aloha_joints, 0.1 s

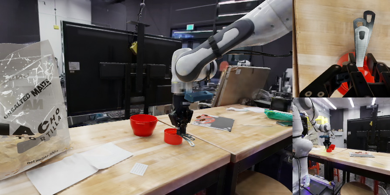R joints -2 -10 10 -135 1 121 6, 453 60 65, -7 -2 -100, -1 100 -2, 26. Camera -7 616 330, 78 -60 -17, -60 -80 4
[-0.039, -0.181, 0.170, -2.357, 0.025, 2.113, 0.100, 0.29]

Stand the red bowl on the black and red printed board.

[-0.037, -0.203, 0.172, -2.299, 0.027, 2.034, 0.105, 0.36]
